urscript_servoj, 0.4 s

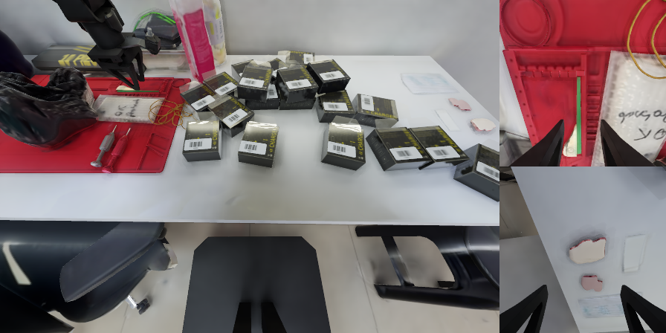R joints -102 84 99 -87 89 12 -83, 495 -557 82, 17 -2 -99, 14 99 1, 71. L joints 105 -40 -120 59 71 -72 -49, 631 327 39, 1 0 -100, -100 1 -1, 36. Torso joints 140. Base. Camera 220 24 299, 49 0 -87, 0 -100 0
servoj([-1.7749, 1.4645, 1.7242, -1.5218, 1.5557, 0.2008, -1.4488]) # right
rq_move(73) # right
servoj([1.8277, -0.6900, -2.0978, 1.0220, 1.2328, -1.2636, -0.8529]) # left
rq_move(164) # left
set_torso([0.140])
set_base([0.000, 0.000, 0.0000])

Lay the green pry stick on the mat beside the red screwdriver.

rq_move(71) # right
servoj([1.8232, -0.6900, -2.0962, 1.0208, 1.2328, -1.2638, -0.8515]) # left
rq_move(161) # left
set_base([0.000, 0.000, 0.0007])
